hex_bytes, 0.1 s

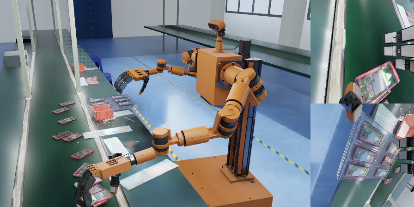R -175 742 2331, -6 98 21, 97 11 -23, 114, tips -129 -30 147, -227 -163 111, -205 -196 107, -177 -221 95. L -203 794 1043, 25 97 -6, -31 2 -95, 87, tips -128 44 141, -197 161 110, -150 173 126, -122 195 114. Base. Camera 872, 0 34 94, 100 0 0

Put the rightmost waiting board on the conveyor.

8008008008008008000008008008008008008008008008008008008007C683788480C7F781C4B7800800800800800800800800800800800800800800805
